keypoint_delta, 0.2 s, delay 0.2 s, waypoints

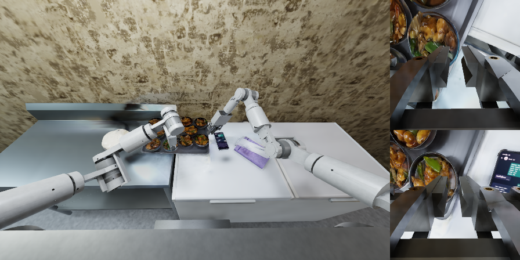R 114 674 614, -31 94 12, 91 26 33, 15. L -139 678 497, -10 97 23, 36 25 -90, 15. Base. Camera 790, 1 73 68, 100 -1 0

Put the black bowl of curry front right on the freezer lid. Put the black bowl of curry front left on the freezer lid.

R501500501494499500502501504 L500504502498499504502501496 B499500500
